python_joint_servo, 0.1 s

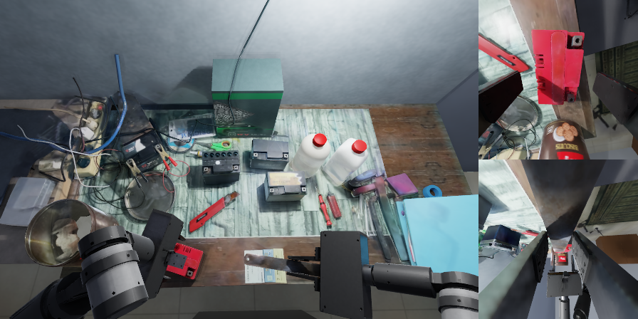R joints 144 -87 49 90 62 -84 -21, 410 -65 137, 11 71 -70, -99 16 0, 27. L joints -144 -86 141 -89 -50 115 45, 432 228 121, -2 -7 -100, -95 30 0, 86. Camera 403 74 773, 41 -1 -91, -1 -100 1
right.servo_j([2.507, -1.526, 0.853, 1.579, 1.077, -1.472, -0.361])
right.gripper.move(0.027)
left.servo_j([-2.507, -1.506, 2.459, -1.558, -0.880, 2.008, 0.784])
left.gripper.move(0.086)

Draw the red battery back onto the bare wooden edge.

right.gripper.move(0.000)
left.servo_j([-2.498, -1.507, 2.466, -1.551, -0.868, 2.000, 0.786])
left.gripper.move(0.085)
